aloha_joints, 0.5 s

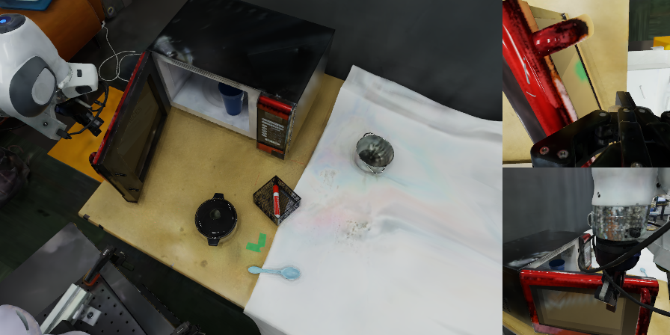R joints 70 21 -25 -128 13 148 26, 395 381 243, 3 -1 -100, -15 99 -2, 0. Camera 288 -253 966, 36 30 -89, 64 -77 0
[1.227, 0.362, -0.437, -2.238, 0.230, 2.582, 0.449, 0.00]

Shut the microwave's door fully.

[1.176, 0.297, -0.478, -2.378, 0.218, 2.735, 0.329, 0.00]
